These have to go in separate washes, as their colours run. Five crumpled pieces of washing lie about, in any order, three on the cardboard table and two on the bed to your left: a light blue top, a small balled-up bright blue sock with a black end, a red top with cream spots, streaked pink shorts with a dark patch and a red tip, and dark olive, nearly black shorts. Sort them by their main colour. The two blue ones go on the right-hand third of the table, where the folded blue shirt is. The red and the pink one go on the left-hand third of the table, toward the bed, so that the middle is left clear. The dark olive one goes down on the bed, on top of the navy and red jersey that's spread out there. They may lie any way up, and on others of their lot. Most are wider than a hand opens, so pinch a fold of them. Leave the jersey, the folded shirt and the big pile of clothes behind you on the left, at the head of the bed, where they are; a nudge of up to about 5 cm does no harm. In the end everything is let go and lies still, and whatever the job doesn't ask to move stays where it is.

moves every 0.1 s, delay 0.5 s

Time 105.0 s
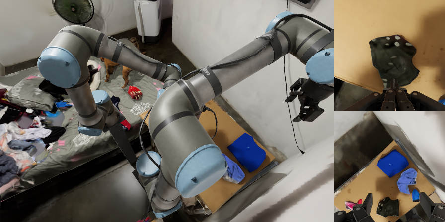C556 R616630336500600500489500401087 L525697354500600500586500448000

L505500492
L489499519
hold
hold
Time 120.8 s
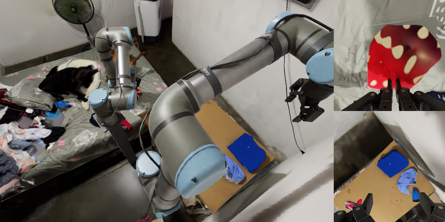C556 R616630336500600500489500401087 L409813526482597516476512404009

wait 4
L500489500
L500478500
L500458500
L501447501
L504433497
L507427493
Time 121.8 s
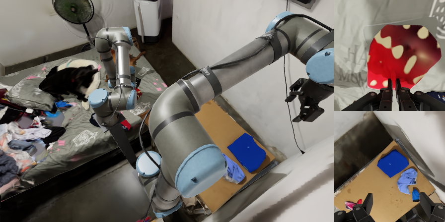C556 R616630336500600500489500401087 L409812526482597516476512404009

L513425486
L517426482
L524430475
L527433471
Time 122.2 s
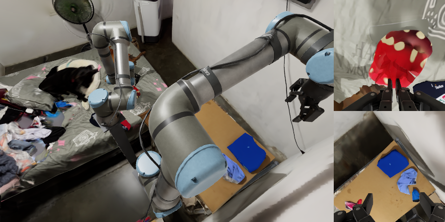C556 R616630336500600500489500401087 L409795525482597516476511403009

L530437467
L531438466
L532438465
L532438465
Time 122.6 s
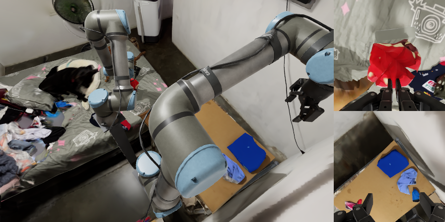C556 R616630336500600500489500401087 L415768518482597516476511403009

L531439464
L531439464
L532439464
L532439465
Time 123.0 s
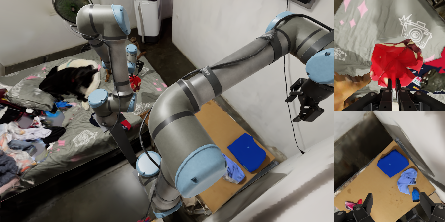C556 R616630336500600500489500401087 L426745506482597516476511403009

L533441462
L534443460
L536450454
L538455451
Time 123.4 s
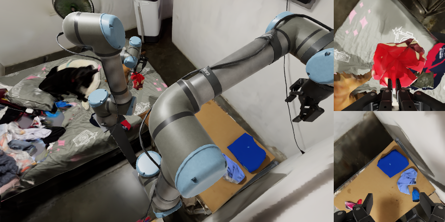C556 R616630336500600500489500401087 L438723492482597516476511403009

L539465444
L541471442
L541482438
L541488437
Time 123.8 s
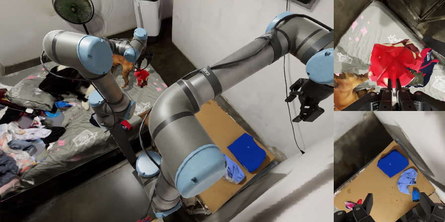C556 R616630336500600500489500401087 L450702477482597516476511403009

L539497435
L539500434
L539503434
L540502434
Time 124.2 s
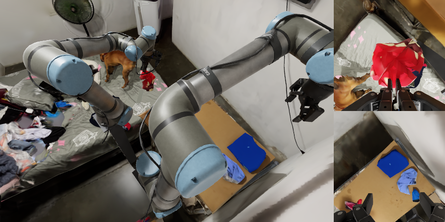C556 R616630336500600500489500401087 L465692456482597516476511403009

L540505434
L539506434
L534517441
L530525449
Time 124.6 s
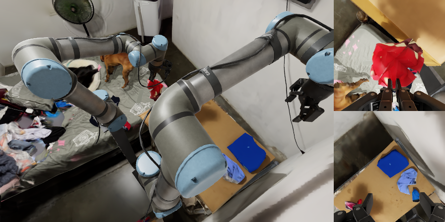C556 R616630336500600500489500401087 L479691432482597516476512404009

L519532468
L511532482
L503527495
L501523498
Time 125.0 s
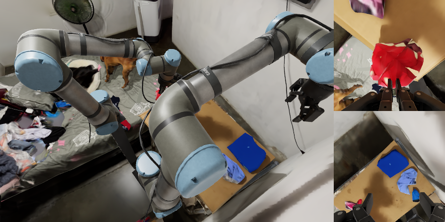C556 R616630336500600500489500401087 L493694408482597516476512404009

L500518499
L499518499
L500500500
L500500500
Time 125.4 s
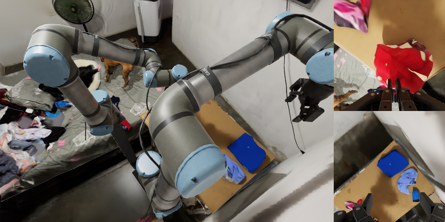C556 R616630336500600500489500401087 L498706399482597516476512404009

L498496498
L498496497
L500495500501500500531
L500498500501500499531
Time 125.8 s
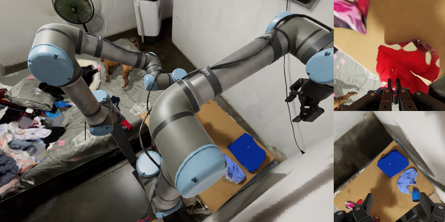C556 R616630336500600500489500401087 L499708400483597517476513404009

L500498500501500499531
L500499500500500500519
L500500500500500500506
hold
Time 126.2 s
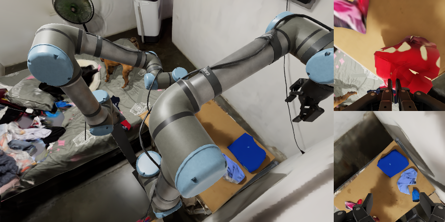C556 R616630336500600500489500401087 L498707400482597516476512404009

hold
hold
hold
L500490500
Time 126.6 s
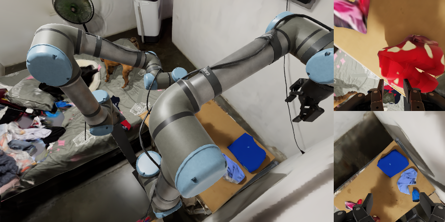C556 R616630336500600500489500401087 L498706400482597517476512404040

L500480500
L501463500
L501455500
L501444500500500500526
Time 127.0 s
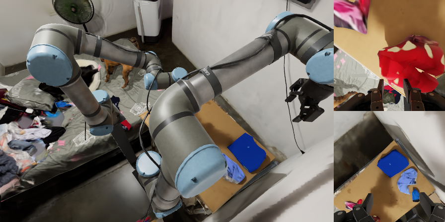C556 R616630336500600500489500401087 L499706400483597517476513404040

L500439500500500500526
L500443500500500500540
L500451500500500500526
L501466500500500500520
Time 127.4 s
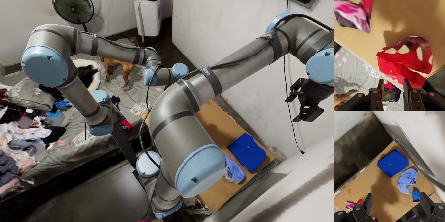C556 R616630336500600500489500401087 L498695400482597517476513404040

L501474500500500499508
L501488500500500500507
L500494500
hold
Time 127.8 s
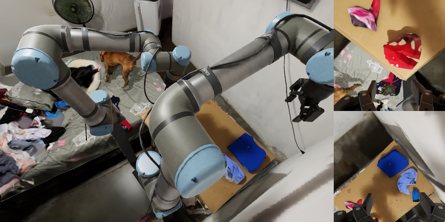C556 R616630336500600500489500401087 L498675400482597517476512404079

hold
hold
hold
hold
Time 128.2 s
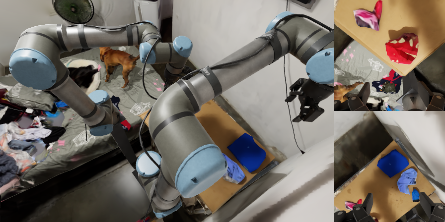C556 R616630336500600500489500401087 L498669400482597517476512404087

hold
hold
hold
hold
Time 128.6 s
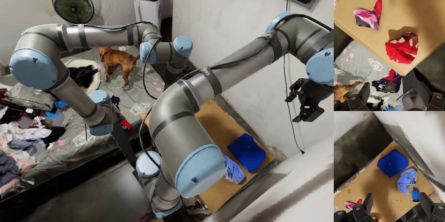C556 R616630336500600500489500401087 L498669400482597517476512404087

hold
hold
hold
hold
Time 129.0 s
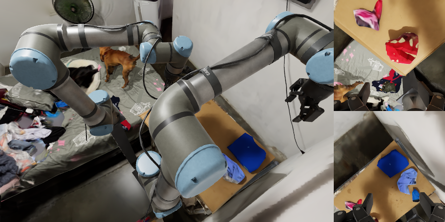C556 R616630336500600500489500401087 L498669400482597517476512404087

done
